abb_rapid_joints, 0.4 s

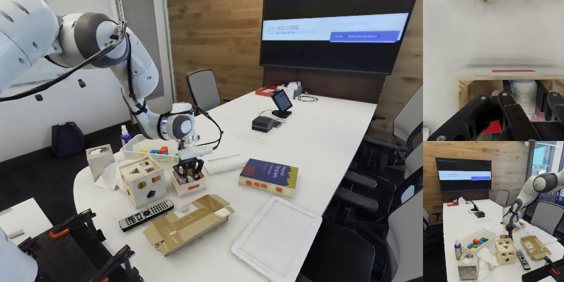R joints 12 60 -4 -92 -8 144 -49, 620 76 54, -10 -16 -98, -91 42 2, 31. Camera 79 -489 643, 69 57 -45, 63 -78 -2
MoveAbsJ [12.2,59.8,-3.7,-91.7,-7.9,143.9,-49.4], vmax, fine, tool0;
g_MoveTo 30.8;

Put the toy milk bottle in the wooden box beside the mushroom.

MoveAbsJ [11.4,62.5,-2.9,-89.4,-7.6,145.4,-50.5], vmax, fine, tool0;
g_MoveTo 0.3;
